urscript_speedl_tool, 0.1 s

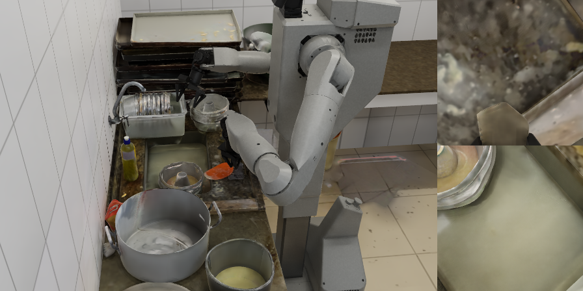R -145 1098 1949, -35 77 -53, -84 -1 54, 89. L 61 1171 1572, 7 100 7, 81 -1 -59, 21. Camera 1315, 0 56 83, 100 0 0

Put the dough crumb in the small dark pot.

speedl(in_tool([-0.077, -0.162, 0.005, -0.01, -0.68, -0.15]), a=5) # right
rq_move(1) # right
speedl(in_tool([-0.178, 0.106, -0.049, 0.02, -0.07, -0.15]), a=5) # left
rq_move(216) # left
